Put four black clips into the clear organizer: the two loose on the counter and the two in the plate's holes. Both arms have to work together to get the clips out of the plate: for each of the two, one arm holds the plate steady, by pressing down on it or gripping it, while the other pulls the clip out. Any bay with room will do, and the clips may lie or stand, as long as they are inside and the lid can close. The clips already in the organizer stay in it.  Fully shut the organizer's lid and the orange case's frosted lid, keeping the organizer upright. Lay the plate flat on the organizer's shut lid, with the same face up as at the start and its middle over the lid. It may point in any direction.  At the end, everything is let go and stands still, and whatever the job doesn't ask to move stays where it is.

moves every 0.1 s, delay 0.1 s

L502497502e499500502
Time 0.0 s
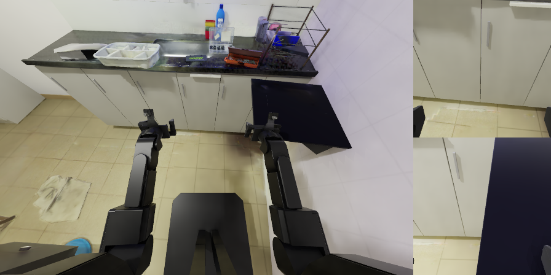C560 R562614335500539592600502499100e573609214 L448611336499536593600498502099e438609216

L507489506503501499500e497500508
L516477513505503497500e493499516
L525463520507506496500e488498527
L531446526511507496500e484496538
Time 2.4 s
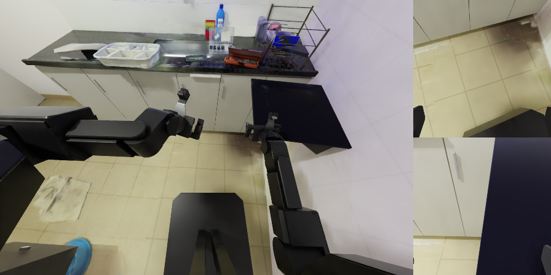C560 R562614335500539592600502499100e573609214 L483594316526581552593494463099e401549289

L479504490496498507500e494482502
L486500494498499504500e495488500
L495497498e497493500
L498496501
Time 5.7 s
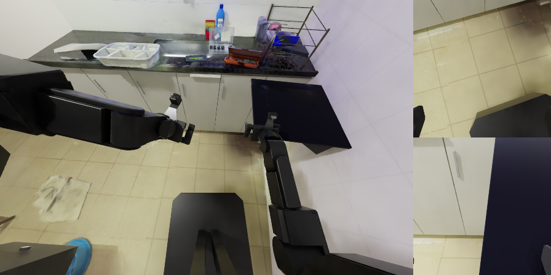C560 R561614336500540592600503499100e574608217 L475595312517586548594500466099e403526296

R468450525507494503500e516496541
R462443524507493503500e519493548
R454439521507491504500e520489554
R449440515506489503500e521484557
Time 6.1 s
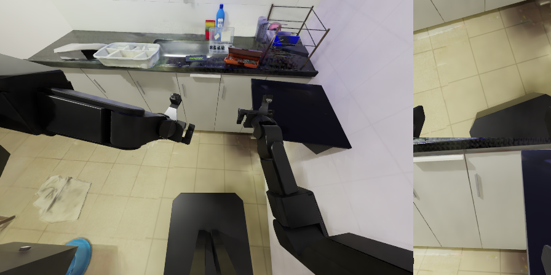C560 R548597345492534593599510505100e578607232 L475595312517586548594500466099e403526296

R448442507504487502500e522479560
R448448499501486502500e522473560
R451454492500486500500e521468560
R454464485498486498500e521463558
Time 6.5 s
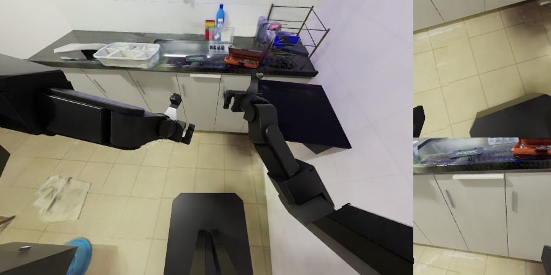C560 R528578347476533591597516520100e585598255 L475595312517586548594500466099e403526296

R461475478495487496500e520458554
R469486474493487493500e520454550
R478494472491489492500e519452545
R490502471490491490500e517451539
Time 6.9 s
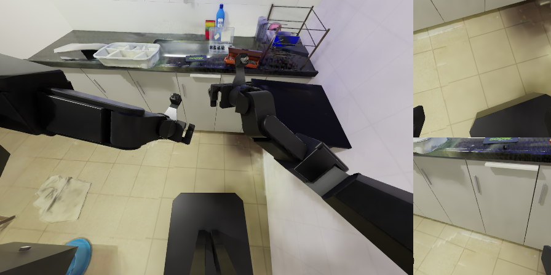C560 R513571339464545582593515533100e592583276 L475595312517586548594500466099e403526296

R498508471489493489500e516452532
R508512473488495488500e515454526
R514513475489497488500e514457521
R520512479490499489500e513461516
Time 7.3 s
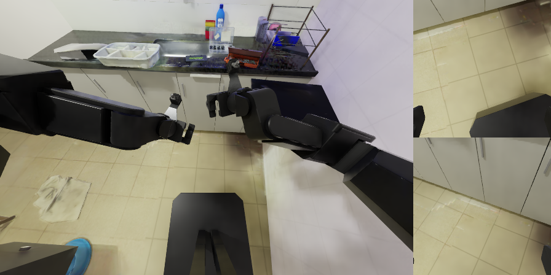C560 R513576329466564569592508538100e597565289 L475595312517586548594500466099e403526296

R520512480490500490500e511466512
R520508485493501492500e509472509
R515506489495500494500e507479505
R512504492497500496500e506487502
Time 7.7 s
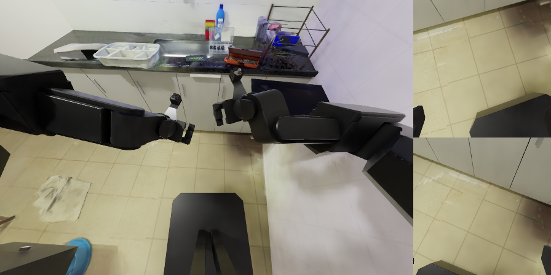C560 R520580323475575561593502536100e600553294 L475595312517586548594500466099e403526296

R507502496e504494500
R504500497
R503499498
R503499498
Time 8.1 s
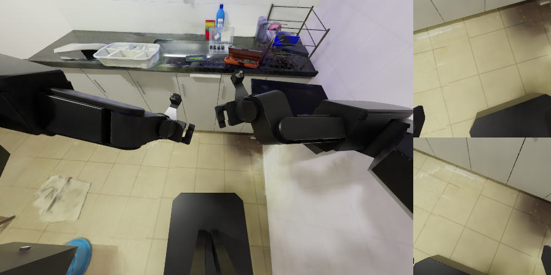C560 R521581321477577559593501536100e601551295 L475595312517586548594500466099e403526296

R503500499
R503500499
R503500499
hold
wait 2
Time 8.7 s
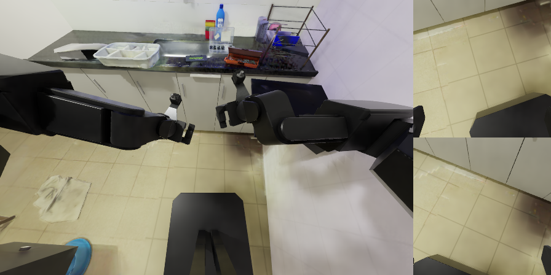C560 R522581321477577559593500536100e602550295 L475595312517586548594500466099e403526297

hold
B505501499
B510501498
B515502498
B518503498
B520504498
B520504498
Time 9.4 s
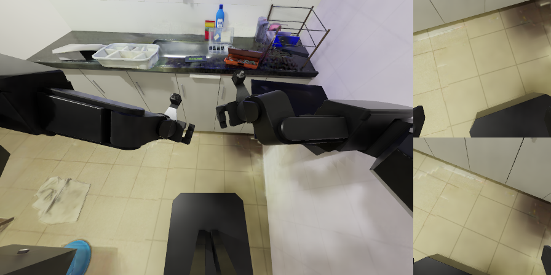C560 R522582324476577559593500537100e602551298 L475596314517586548594500467099e403527298

B520504498
B520504498
B520504498
B520505499
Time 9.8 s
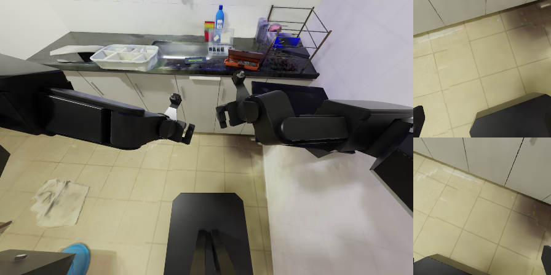C560 R524580322477577559593500536100e604550295 L477595312517586548594500466099e405526297

B520505498
B520505498
B520504498
B520504498
